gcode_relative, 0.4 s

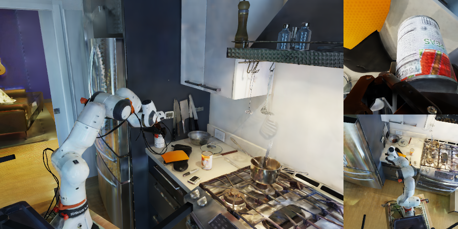R 775 129 158, 47 8 -88, -17 99 0, 74. Camera -476 -932 842, 76 58 -30, 60 -80 0

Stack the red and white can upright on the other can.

G91 G1 X0.2 Y0.1 Z0.3 A0.0 B0.0 C0.0 S34.3
